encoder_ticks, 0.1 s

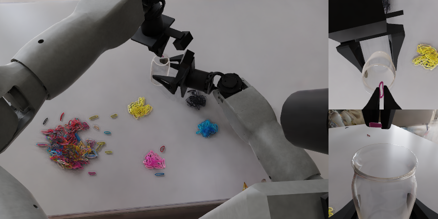R joints -11 -9 27 70 -6 5 42, 599 77 57, 42 89 -18, 90 -43 0, 54. L joints 55 34 -69 -79 -12 2 83, 600 86 147, -17 -22 -96, -79 61 0, 5. Camera 98 165 938, 39 -10 -92, -7 -99 7
1919,1946,2351,2848,1980,2108,2525,54,2669,2435,1258,1144,1910,2074,2995,5

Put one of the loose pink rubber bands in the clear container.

1921,1945,2350,2849,1980,2103,2524,50,2672,2423,1237,1164,1907,2064,2974,1
